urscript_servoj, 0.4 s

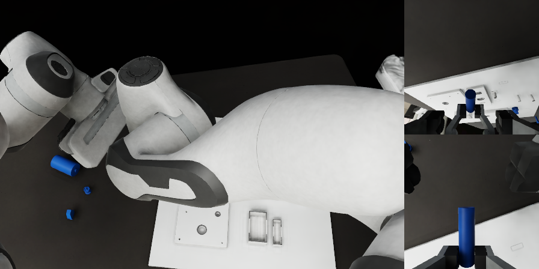R joints 14 18 15 -118 -7 135 24, 519 34 88, 1 0 -100, 82 -58 0, 13. L joints 4 26 -10 -102 -35 101 -1, 556 86 119, -40 -58 -71, 82 -57 0, 49. Camera 143 7 765, 53 -9 -85, -18 -98 0
servoj([0.2360, 0.3161, 0.2675, -2.0565, -0.1241, 2.3645, 0.4111]) # right
rq_move(211) # right
servoj([0.0754, 0.4550, -0.1797, -1.7873, -0.6030, 1.7591, -0.0128]) # left
rq_move(96) # left

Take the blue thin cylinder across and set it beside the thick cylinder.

servoj([0.2435, 0.3123, 0.2580, -2.0599, -0.1227, 2.3659, 0.4103]) # right
rq_move(255) # right
servoj([0.0683, 0.4586, -0.1694, -1.7844, -0.6050, 1.7579, -0.0050]) # left
rq_move(92) # left
